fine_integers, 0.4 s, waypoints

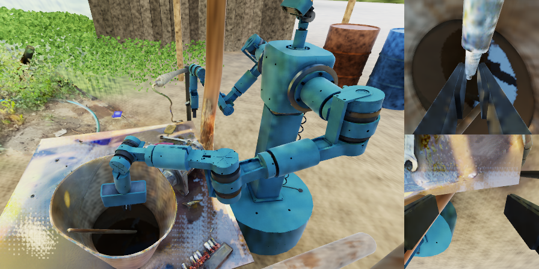R 384 -422 132, 1 -1 -100, 1 -100 1, 72. L 700 293 132, 15 -27 -95, -98 -13 -12, 12. Camera 476 858 835, -9 -82 -56, -99 11 0
38372,-42235,13225,31298,129,199,7200,70048,29294,13208,22471,-20051,4507,1202

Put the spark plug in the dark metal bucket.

38379,-42229,13246,31295,140,196,7200,67745,31397,7238,22594,-19914,3270,0
